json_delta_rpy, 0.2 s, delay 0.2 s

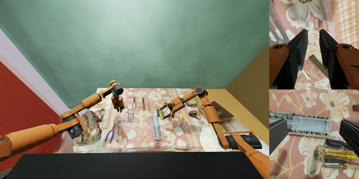R 467 -231 116, -7 63 -77, 99 12 1, 72. L 527 131 75, 2 -2 -100, 26 96 -1, 17. Base. Camera 55 -1 791, 73 -1 -69, -1 -100 0

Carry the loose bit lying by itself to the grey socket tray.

{"left": {"position": {"x": 1.9, "y": 2.4, "z": -23.2}, "rotation": {"roll": -0.1, "pitch": -0.3, "yaw": 0.2}}}
